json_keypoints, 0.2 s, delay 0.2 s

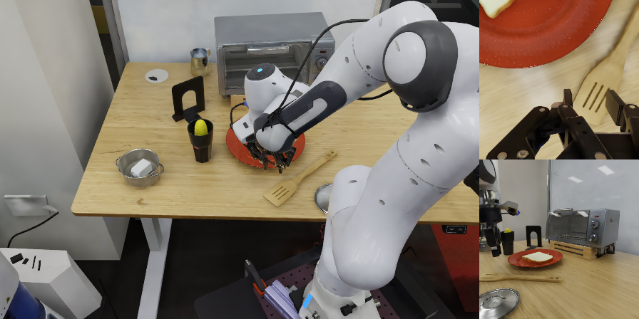R 373 -31 78, -3 -16 -99, -74 -66 13, 43. Camera -303 399 969, 61 -29 -73, -42 -91 0
{"arm": {"points": [377.0, -12.0, 196.8, 396.7, -10.3, 74.4, 350.0, -51.5, 82.3]}}

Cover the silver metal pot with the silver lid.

{"arm": {"points": [291.3, -133.5, 193.5, 299.6, -103.4, 73.5, 258.6, -150.9, 75.1]}}
